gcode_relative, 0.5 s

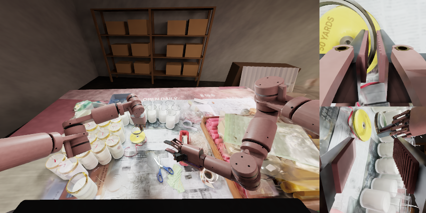R 383 -39 203, 62 65 -44, 45 16 88, 37. L 599 131 93, 26 -2 -96, -9 -100 -1, 8. Base. Camera 53 2 703, 80 0 -60, 0 -100 0

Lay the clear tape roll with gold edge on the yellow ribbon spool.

T1 G91 G1 X0.0 Y0.0 Z0.0 A0.0 B0.0 C0.0 S38.2
T2 G91 G1 X-1.8 Y-1.0 Z-14.5 A-0.4 B0.1 C-0.1 S0.0
